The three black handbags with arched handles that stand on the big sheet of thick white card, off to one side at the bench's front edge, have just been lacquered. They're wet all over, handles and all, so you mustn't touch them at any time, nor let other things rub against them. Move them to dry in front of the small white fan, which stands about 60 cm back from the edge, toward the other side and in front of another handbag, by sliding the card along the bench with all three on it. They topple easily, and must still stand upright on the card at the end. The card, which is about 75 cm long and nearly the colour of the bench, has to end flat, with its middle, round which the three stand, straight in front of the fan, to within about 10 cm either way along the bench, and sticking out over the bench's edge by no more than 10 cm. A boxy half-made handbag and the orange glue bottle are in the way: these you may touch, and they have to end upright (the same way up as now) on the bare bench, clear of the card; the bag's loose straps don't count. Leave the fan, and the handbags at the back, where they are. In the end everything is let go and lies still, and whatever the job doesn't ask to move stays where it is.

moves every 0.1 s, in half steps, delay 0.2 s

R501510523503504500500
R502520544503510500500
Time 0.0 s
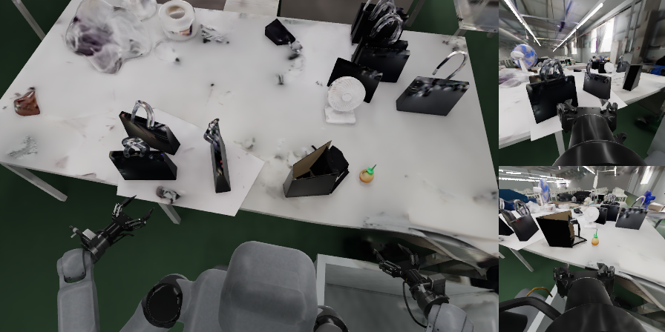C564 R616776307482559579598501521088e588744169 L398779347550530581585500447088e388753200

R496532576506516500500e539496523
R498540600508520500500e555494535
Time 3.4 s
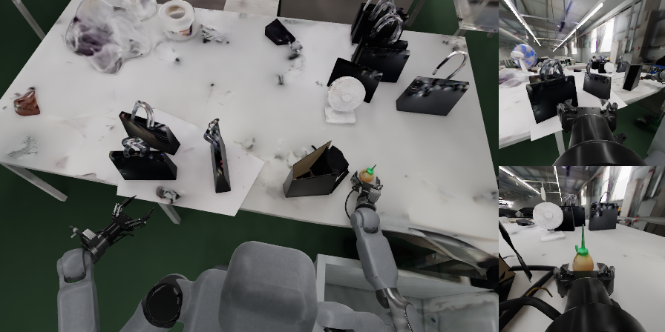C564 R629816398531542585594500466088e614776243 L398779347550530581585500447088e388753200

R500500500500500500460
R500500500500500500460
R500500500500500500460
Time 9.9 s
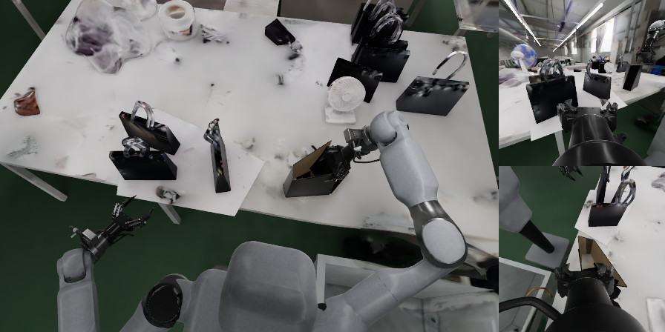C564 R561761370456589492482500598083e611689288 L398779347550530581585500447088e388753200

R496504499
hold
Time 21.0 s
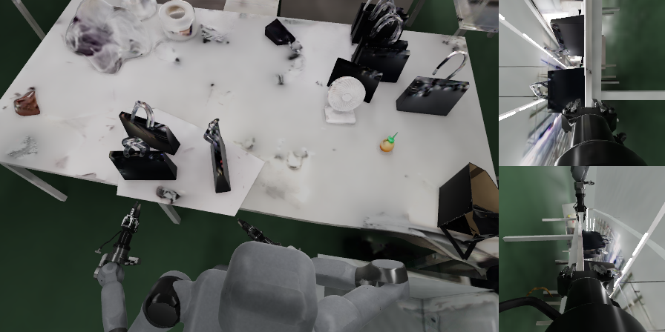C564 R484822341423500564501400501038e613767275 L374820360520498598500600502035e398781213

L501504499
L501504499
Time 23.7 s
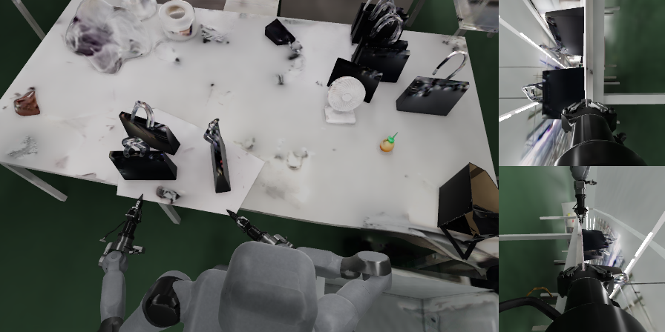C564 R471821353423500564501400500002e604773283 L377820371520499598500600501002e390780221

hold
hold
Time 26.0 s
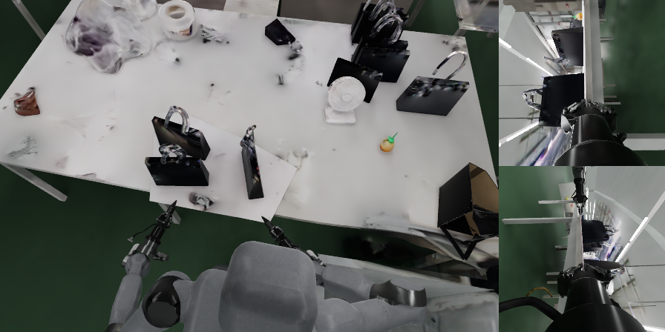C564 R513821345437499577501400500002e622762256 L419820363542499591500600501002e391776216

R589502491500514500499 L589498485499514499498
R589502491499514499499 L589498485499514499498
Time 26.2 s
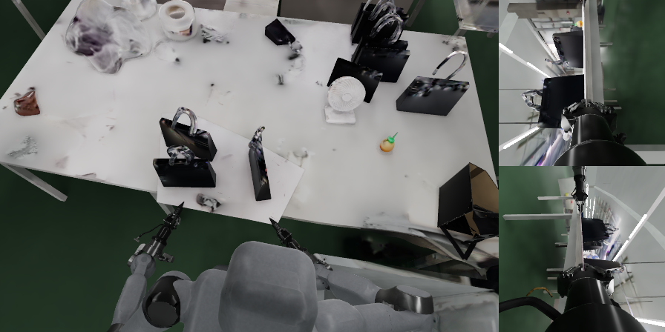C564 R521821344439499580501400500002e624759252 L428820362546499589500600501002e391777215

R589502488500512497499 L589498485500514500498
R589502488501512499499e512472456 L589498485501514499498
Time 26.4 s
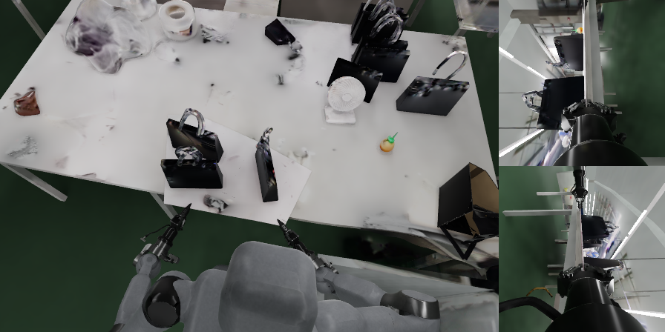C564 R529821343443500582501400500002e626755248 L436820360550499587500600501002e392777215

R589502488501512499499e510474457 L589498485501516499498
R590502489500512497499 L589498485500514500498e498510514
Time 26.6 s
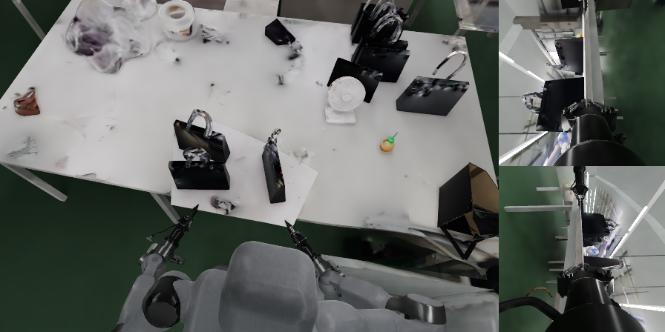C564 R538821341446499584501400500002e627752244 L444820359554499584500600501002e393778216

R590502489499512499499 L589498485500514500498
R590502489501514499499 L590498484500516500498
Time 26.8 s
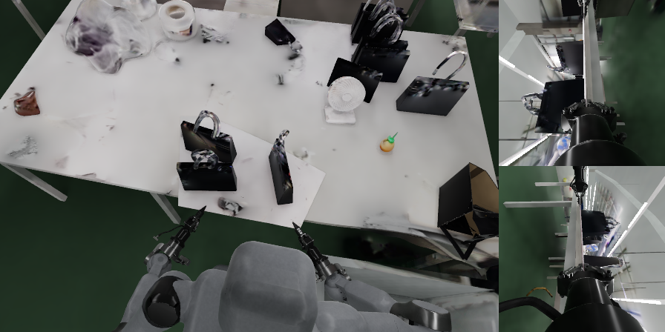C564 R546821340449500586501400500002e628750241 L452820358557499582500600501002e393779217

R589502488501514499499 L587498484500516500498
R589502488500512497499 L587498484500514500498
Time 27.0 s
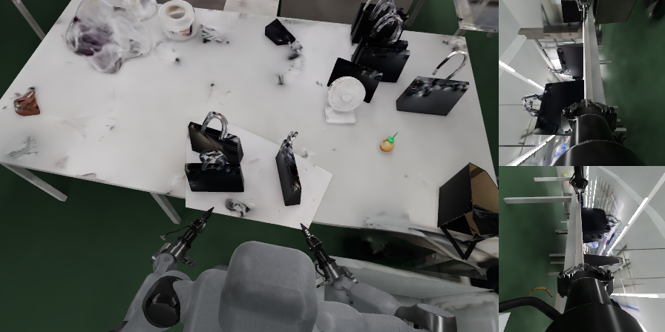C564 R552821339452500588502400500002e629747239 L459820357560499580500600501002e393780218

R590500489500512497499 L587498484500514500498
R590502489500512497499 L589498482500514500498
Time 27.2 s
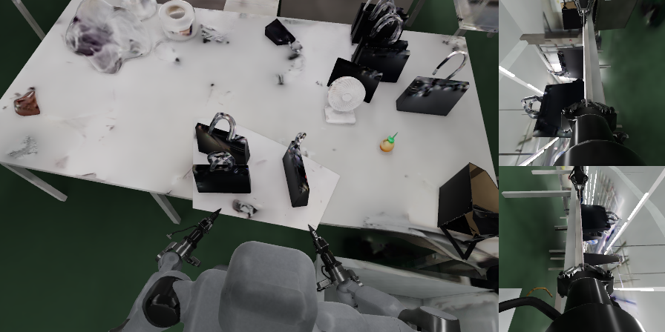C564 R562821337456499590502400500002e630744237 L469820355565499576500600501002e394782220

R590502486501512499499e502480474 L587498484500514500498
R590502486500512497499e502482474 L589498482499514499498
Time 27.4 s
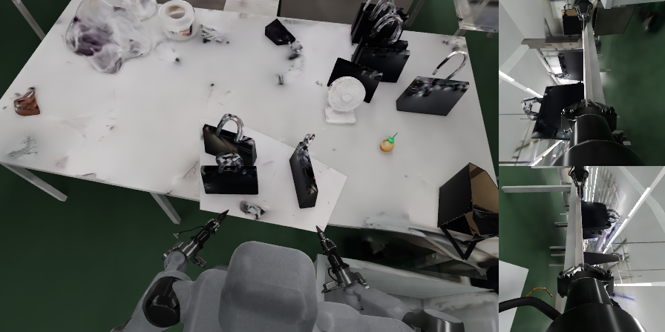C564 R570821336460500591501400500002e630742235 L477820354568499573500600501002e395784221

R590502486500512497499 L589496482499514499498
R590500486500512497499 L589498482501514499498
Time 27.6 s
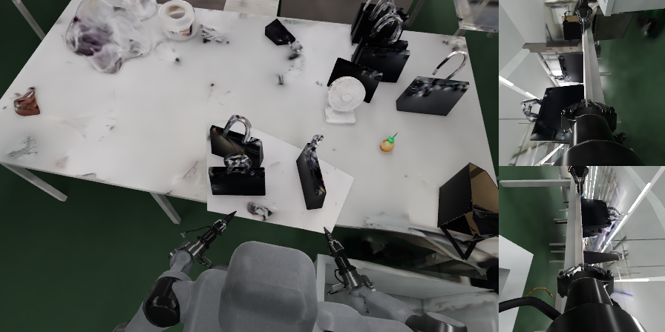C564 R576821335462499593502400500002e630740233 L483820353570499571500600501002e397786222

R592500485500512497499 L589498482501514499498
R592500485500512497499 L587498484500514500498
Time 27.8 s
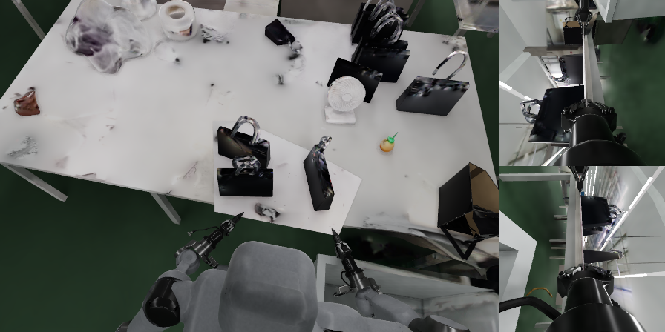C564 R585821334466499594501400500002e630739232 L492820351573499568500600501002e399788224

R590502486500512497499 L586496482500516500498e515524531
R590500486501512499499 L587496481500516500498e516524532
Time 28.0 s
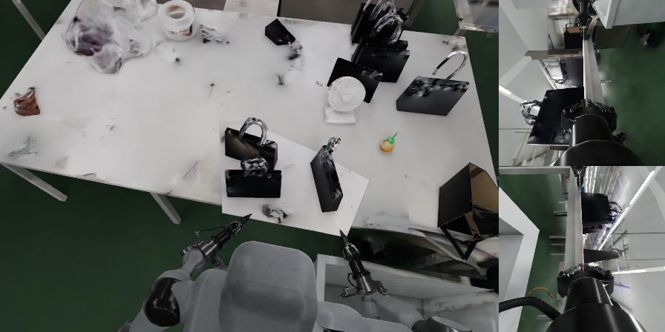C564 R595821332470500595501400500002e631737231 L502820350577499564500600501002e401792227

R590500484500512497499 L587498481500514500498
R590500484500512497499 L587496481501514499498
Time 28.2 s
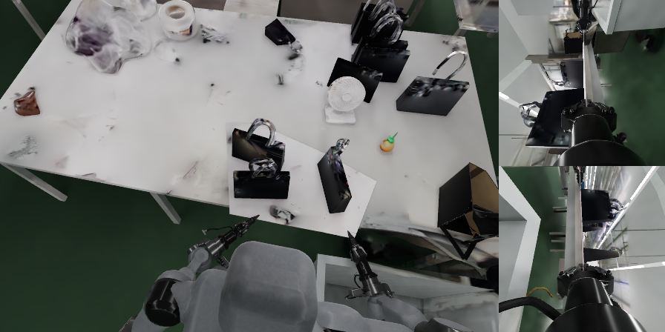C564 R603821331474499596502400500002e631736230 L510820348580499560500600501002e403794229

R590500484500512497499 L586498482501514499498
R589500485500512497499 L586496482499514499498
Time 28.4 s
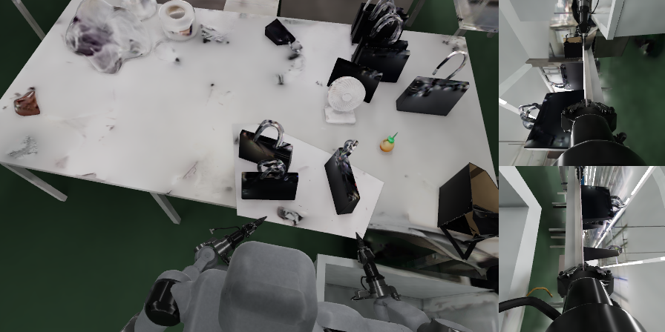C564 R609821330477499597501400500002e631735230 L516820347582499557500600501002e405796231

R590500484499512499499e498498484 L587496481499516499498
R583500482499512499499e498500484 L580496482500514500498e519522543
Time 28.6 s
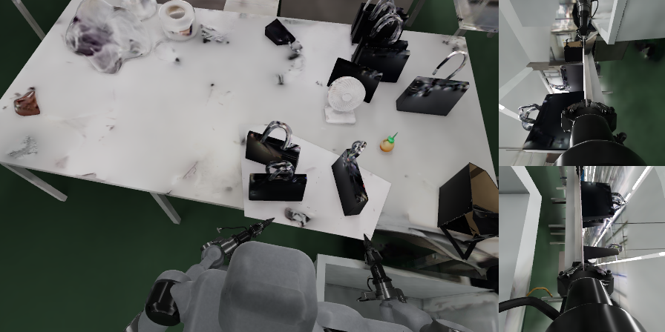C564 R618821329480499598501400499002e631735230 L525820346584499554501600501002e409799234

R577500485500512497499 L573496484501512499498e514518544
R566500488500510497499 L562496484501512499498
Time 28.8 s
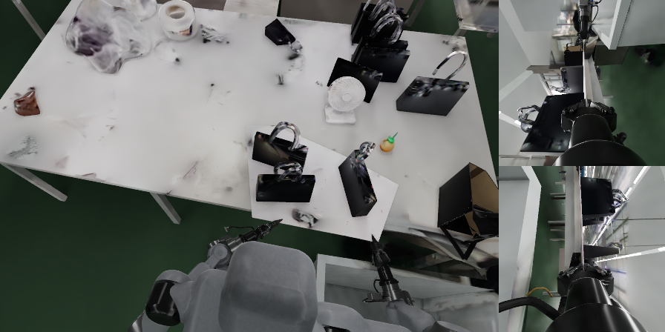C564 R626821328484500599502400500002e631735229 L533820344587499550501600500002e412801237

R561500489500508497499 L556496487500510500498
R551500490500506497499 L546496489500508500498
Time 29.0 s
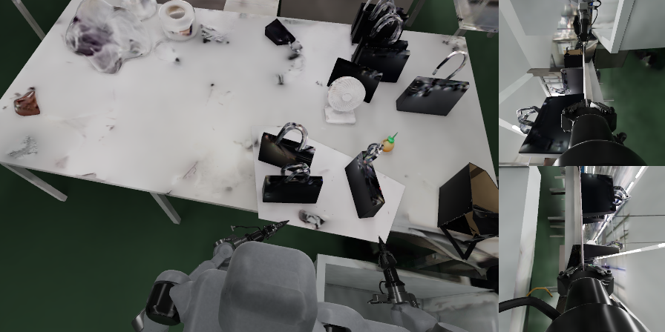C564 R634821326488500599501400500002e630735228 L541820343589499546501600500002e414803242

R544500492501506499499 L541496489501506499498e505508532
R531500494 L530498492e495504534
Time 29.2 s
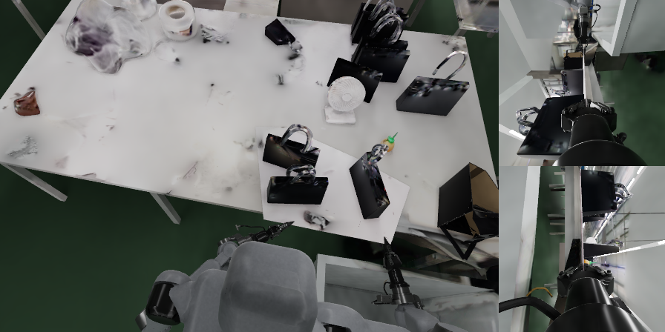C564 R637821326489500599501400500002e630735228 L544820342590499544501600500002e415804243

R525500494 L522496494500506500498
R515500495 L513496495
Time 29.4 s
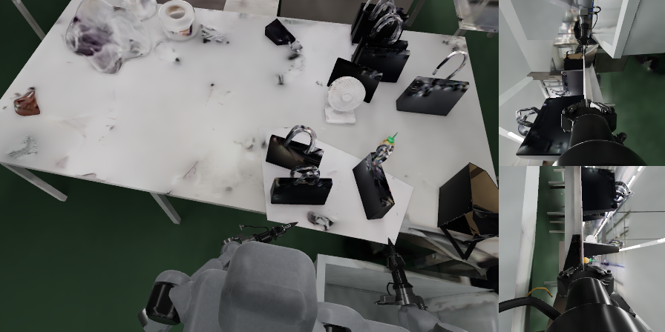C564 R641821325491499600501400499002e630735228 L548820341590499543501600501002e416805247

R508500497 L506496497
R504500498 L503498497
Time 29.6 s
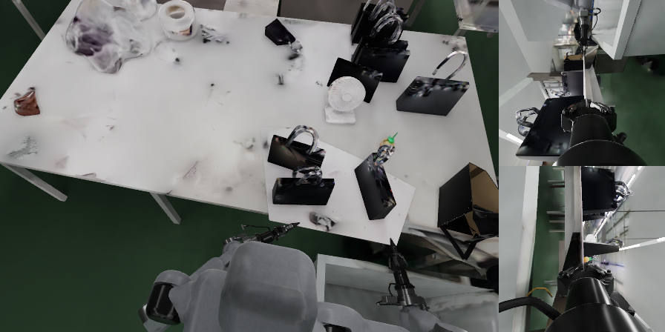C564 R642821325491499600501400499002e630736228 L549820341591499541501600500002e416805248

R504500498 L503496497
R504500498 L503496497
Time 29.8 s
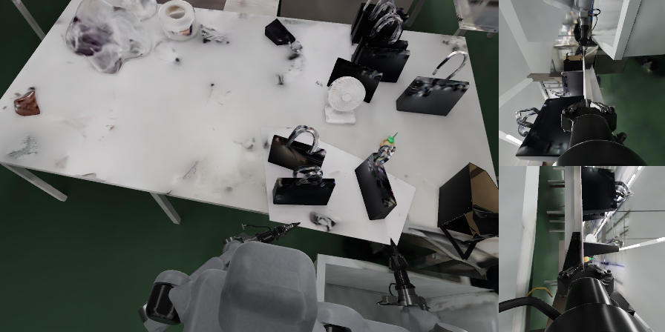C564 R643821325491499600501400499002e630736228 L550820341591499541501600500002e416805248

R504500498 L501496499
R504500498
R504500498
hold
R504500498499502499534 L501498499501500499533
R504500498499502499534 L501498499501500499533
R499496499500500500526 L499504501501498501526
R494496500501500501508 L497506506500498503508
